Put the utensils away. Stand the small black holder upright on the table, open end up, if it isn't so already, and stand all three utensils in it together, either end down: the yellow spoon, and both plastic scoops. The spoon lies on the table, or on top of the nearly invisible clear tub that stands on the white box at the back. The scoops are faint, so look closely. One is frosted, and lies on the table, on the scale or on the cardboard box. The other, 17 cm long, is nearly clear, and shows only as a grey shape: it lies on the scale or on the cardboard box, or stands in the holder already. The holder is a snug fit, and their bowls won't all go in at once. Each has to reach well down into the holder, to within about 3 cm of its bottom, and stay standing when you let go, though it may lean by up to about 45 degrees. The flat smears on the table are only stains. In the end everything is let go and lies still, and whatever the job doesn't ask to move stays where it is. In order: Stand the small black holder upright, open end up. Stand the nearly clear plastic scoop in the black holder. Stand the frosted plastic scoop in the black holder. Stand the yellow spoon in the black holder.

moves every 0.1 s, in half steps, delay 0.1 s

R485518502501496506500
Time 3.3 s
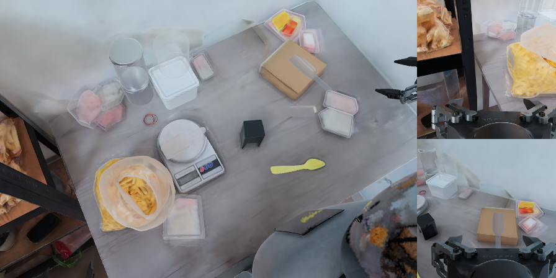C568 R611672365437558551562498579104e677643240 L415713254488561578599501515104e504686158

R472536504501490510500
R451562503499484516500e511494528
R435576502502480520500e513498543
R424588493498478518500
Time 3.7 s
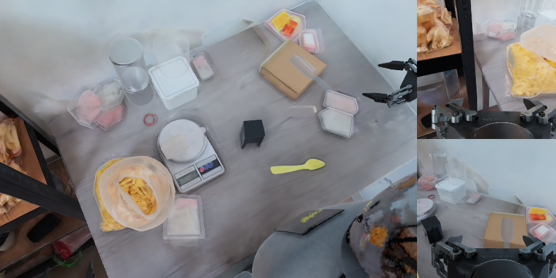C568 R603681365427551546554502584104e678644244 L415713254488561578599501515104e504686158

R416582491499476516500
R408574485503472514495
R408572481503472511495
R405566474504472509500
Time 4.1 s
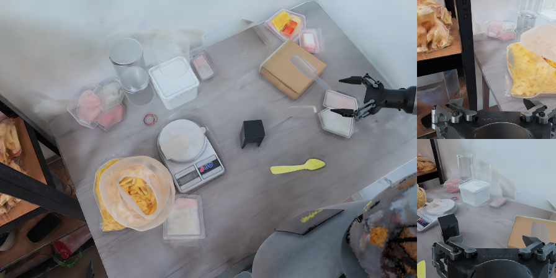C568 R584697363415542531537506593101e680646257 L415713254488561578599501515104e504686158

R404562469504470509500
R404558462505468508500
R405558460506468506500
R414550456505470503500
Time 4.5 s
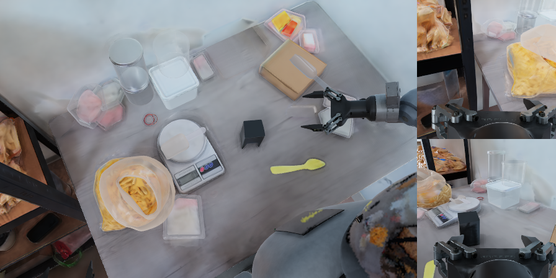C568 R564709355407535512514504599099e679650275 L415713254488561578599501515104e504686158

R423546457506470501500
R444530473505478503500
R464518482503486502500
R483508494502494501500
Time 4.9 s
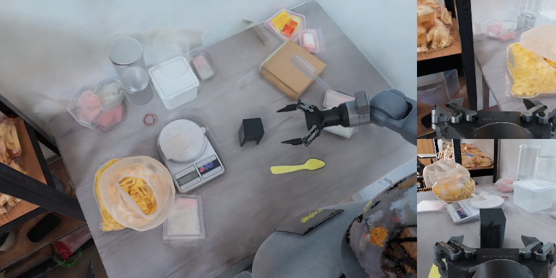C568 R550717347406534496496500600099e675656288 L415713254488561578599501515104e504686158

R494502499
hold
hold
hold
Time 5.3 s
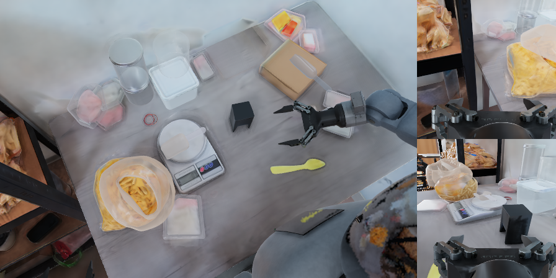C568 R549717347406533495494500600099e674658289 L415713254488561578599501515104e504686158

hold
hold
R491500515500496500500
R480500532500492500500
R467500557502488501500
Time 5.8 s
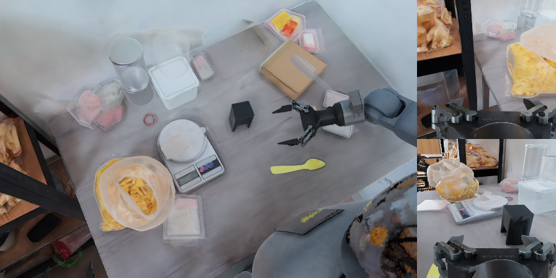C568 R547718348406533492492500600099e672660291 L415713254488561578599501515104e504686158

R457502570502484501500
R446508565501488498494
R439512554501492498494
R436516524500494500485
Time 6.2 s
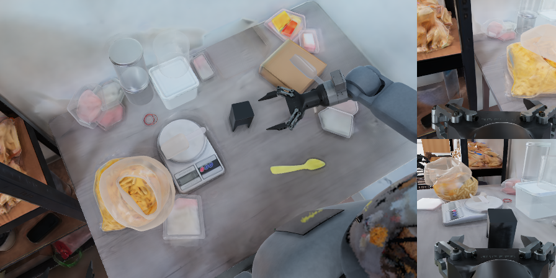C568 R538719359407534483481500598096e660672302 L415713254488561578599501515104e504686158

R436520508499498502488
R447520498499500502486
R457516497500500500492
R475508499501500498495
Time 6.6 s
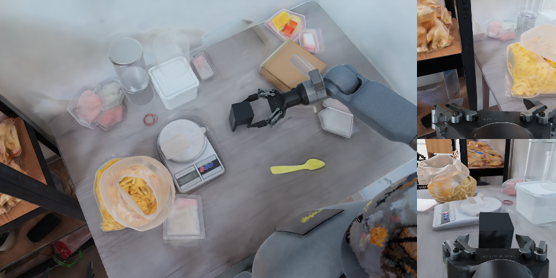C568 R526723360408533480479500598080e650679306 L415713254488561578599501515104e504686158

R487502499
R496502500500502500465
R497500501500502500465
R498500499500500500475
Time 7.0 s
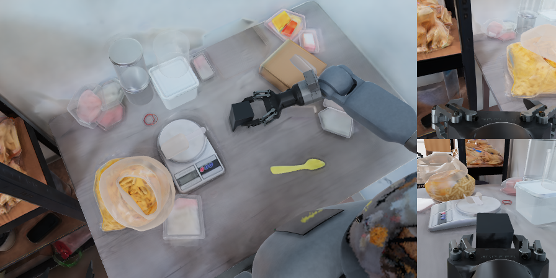C568 R523723360408533481480499598062e649681306 L415713254488561578599501515104e504686158

R500500500500500500487
R500500500500500500487
R500500500500500500487
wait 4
R500486500
R500472500
R496444500508498495490
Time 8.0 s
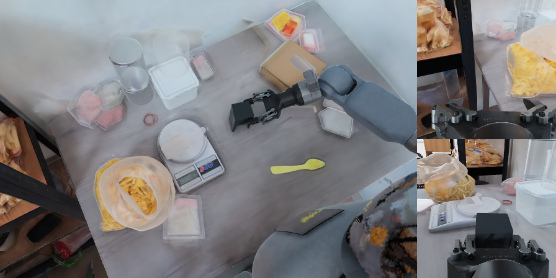C568 R523722360408534481480500598056e649680307 L415713254488561578599501515104e504686158

R492428502515496491490
R481422505533490481490
R474428508549488469490
R473448502558480463490
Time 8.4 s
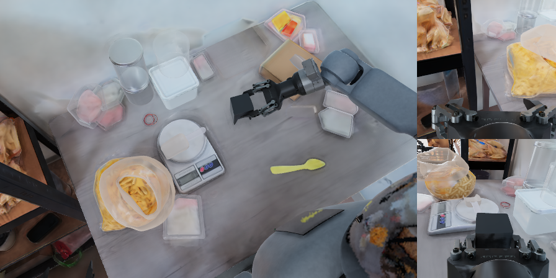C568 R521711361414548485476487596056e651674311 L415713254488561578599501515104e504686158

R476472497559476459490
R479496496556472455490
R478504498554468454490
R479514499550466453490
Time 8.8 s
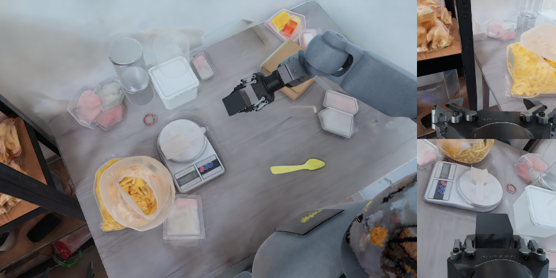C568 R518709362437577499451462578056e645667325 L415713254488561578599501515104e504686158

R482520498547464451490
R484528499542464448490
R484530499538464446490
R489534503532466449490e395442567
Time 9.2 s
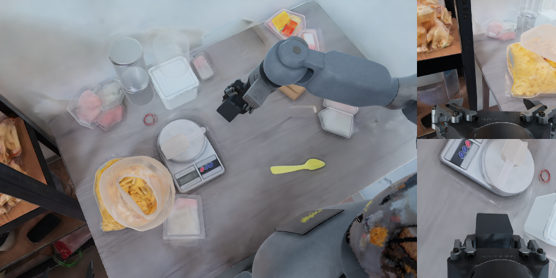C568 R515715362468594515420465549056e627661339 L415713254488561578599501515104e504686158

R491534504526468450490e399408569
R499532513523474455490
R496528514520478460490
R502528513515484472490e428432526
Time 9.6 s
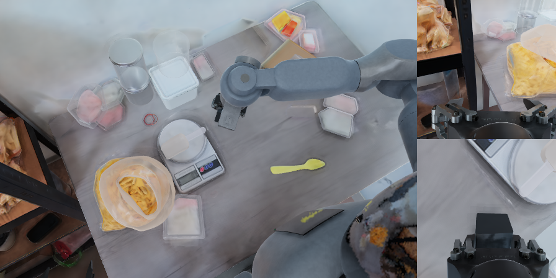C568 R513723361496596528404488525056e607648350 L415713254488561578599501515104e504686158

R501524510509490482490
R504520509504496490490
R501514506
R502506504e494472506
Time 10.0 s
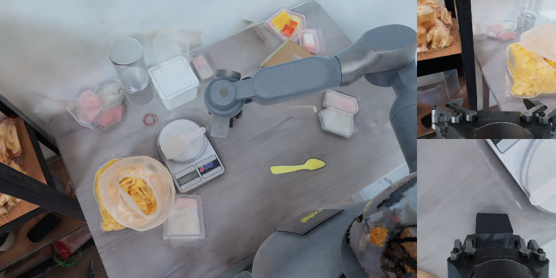C568 R513728362505594533402498518056e597641353 L415713254488561578599501515104e504686158

R502504501e494470506
R501496506
hold
hold
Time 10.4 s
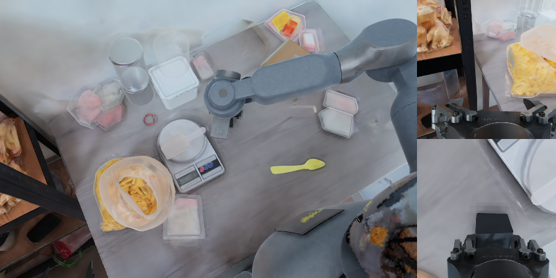C568 R513728362505594533402499518056e596638354 L415713254488561578599501515104e504686158

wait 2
R500504500
R500508500
R500512500e491474504
R502514501e487466506
R500506507
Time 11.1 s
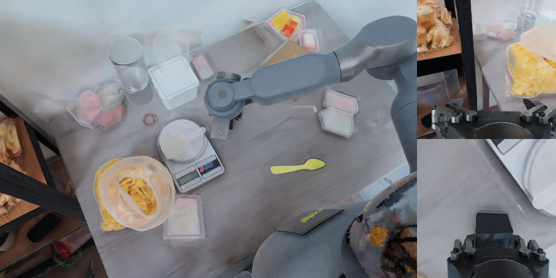C568 R513730361505595532402499518056e595636354 L415713254488561578599501515104e504686158

R501508506
R500508500
R502510501e489474503
R500512500e486468503
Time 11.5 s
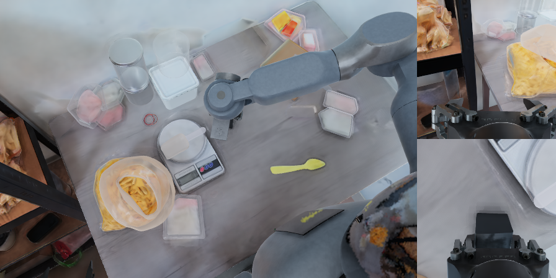C568 R513732362505594533402498518056e594634354 L415713254488561578599501515104e504686158

R500500500
R500500500
hold
hold
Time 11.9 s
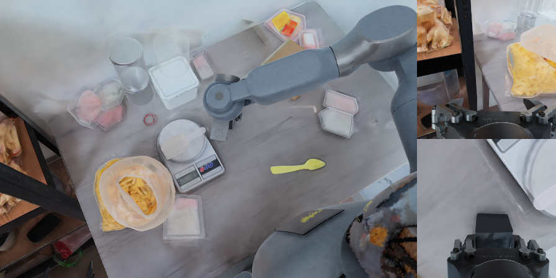C568 R513732362505594533402498518056e592630355 L415713254488561578599501515104e504686158

R500500500500500500518
R500500500500500500518
R500500500500500500514
Re492476502
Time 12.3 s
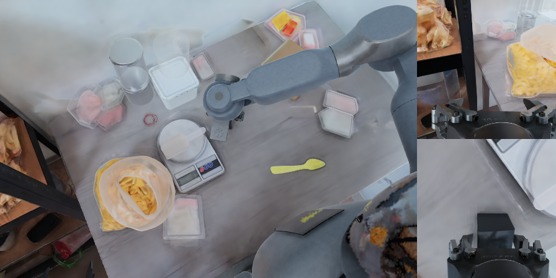C568 R513732362505594533402499518070e592630355 L415713254488561578599501515104e504686158

R500500500483500504500e512476503
R500496504470500507500
R502496513449504511500
R499500506433502513500
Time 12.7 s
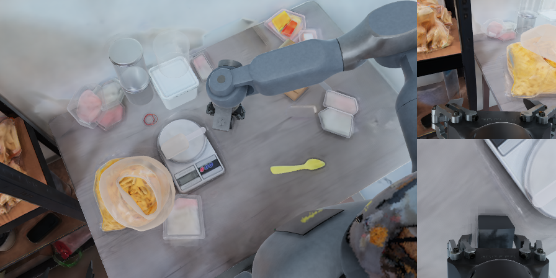C568 R512732360502599516401499516072e596628355 L415713254488561578599501515104e504686158

R502500515435506514500
R504500517439508512500
R502502513453506508500e478514498
R498504515471506505500e472502499
